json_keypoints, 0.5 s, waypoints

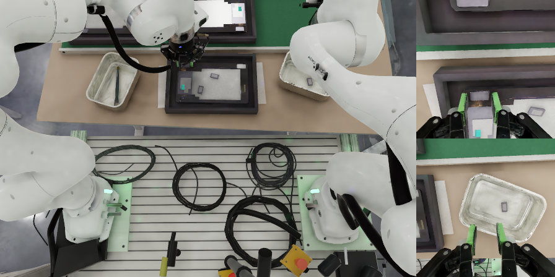R 380 -285 160, 17 0 -99, 1 -100 0, 27. L 426 88 42, 0 0 -100, -2 -100 0, 33. Camera -144 10 973, 31 0 -95, 0 -100 0
{"right": {"points": [359.2, -284.3, 278.3, 379.7, -261.1, 160.0, 379.9, -308.3, 160.2]}, "left": {"points": [426.1, 88.6, 162.0, 425.1, 61.7, 42.1, 426.4, 114.7, 41.9]}}

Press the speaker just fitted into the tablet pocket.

{"right": {"points": [359.3, -284.4, 278.3, 379.7, -261.4, 160.0, 379.9, -308.0, 160.2]}, "left": {"points": [427.5, 87.8, 157.2, 426.8, 77.5, 37.2, 427.3, 97.5, 37.2]}}
